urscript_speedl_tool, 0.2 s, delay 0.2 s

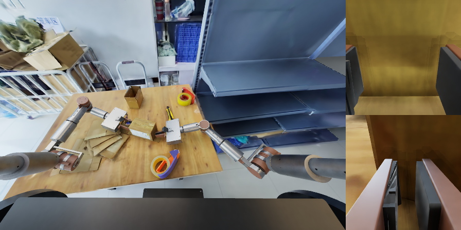R -95 615 339, -96 29 -6, -6 1 100, 9. L -275 605 399, 92 30 -26, -28 0 -96, 41. Base. Head 0 52. Camera 658, 0 78 63, 100 0 0

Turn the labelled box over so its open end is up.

speedl(in_tool([0.005, 0.005, 0.009, 0.00, 0.00, 0.00]), a=5) # right
rq_move(229) # right
speedl(in_tool([0.003, 0.000, 0.008, -0.01, -0.02, -0.01]), a=5) # left
rq_move(111) # left
set_base([0.000, 0.000, 0.00])
set_head([0.00, 0.00])
